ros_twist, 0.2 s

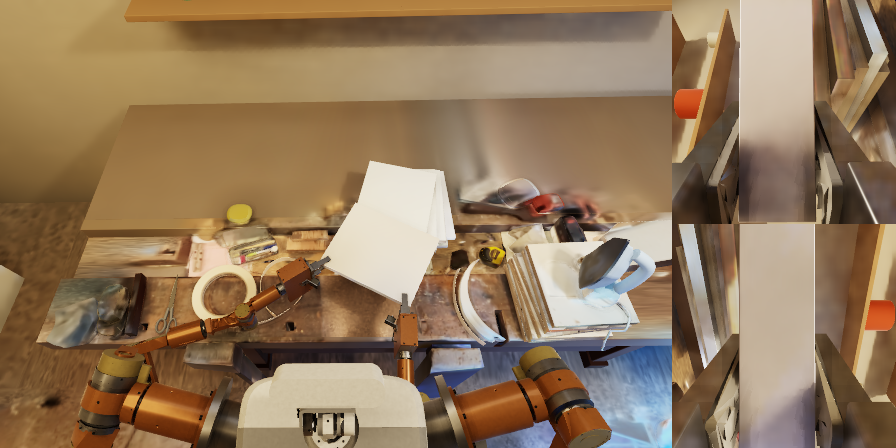R 304 -198 228, 100 -7 -1, 1 0 100, 18. L 426 28 228, 55 -84 -1, -1 0 -100, 18. Camera -88 -22 1299, 52 2 -85, 0 -100 -2

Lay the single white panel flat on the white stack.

right_twist: {linear: {x: 0.033, y: -0.008, z: 0.003}, angular: {x: 0.00, y: 0.00, z: -0.03}}
right_gripper: {position: 0.000}
left_twist: {linear: {x: 0.038, y: -0.010, z: -0.001}, angular: {x: -0.01, y: -0.01, z: -0.03}}
left_gripper: {position: 0.000}
